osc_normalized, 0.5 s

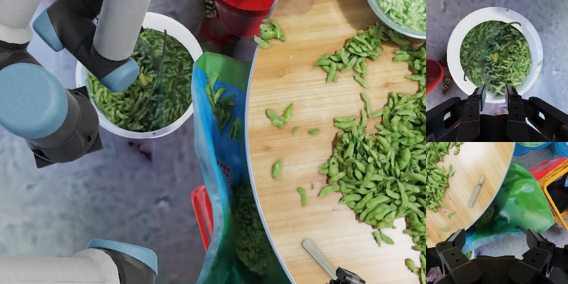R 331 -227 309, 0 -1 -100, -65 -76 0, 85. L 160 468 -178, 0 0 -100, -99 -17 0, 28. Camera 223 -82 1061, 6 18 -98, 95 -30 0

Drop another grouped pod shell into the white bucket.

[0.000, 0.000, 0.000, 0.000, 0.000, 0.000, -1.00, 0.057, -0.053, 0.134, 0.001, -0.005, 0.021, 0.34]
